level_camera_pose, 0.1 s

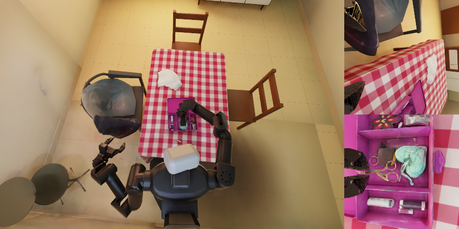R 92 1293 435, -1 100 10, -100 -1 -6, 8. L -398 1164 196, 31 57 76, 93 -1 -37, 92. Camera 1368, 1 94 33, 100 -1 0
R523823359499600510400499494008 L400791299531557576593499463092

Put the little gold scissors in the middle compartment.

R523833359499600509400499495000
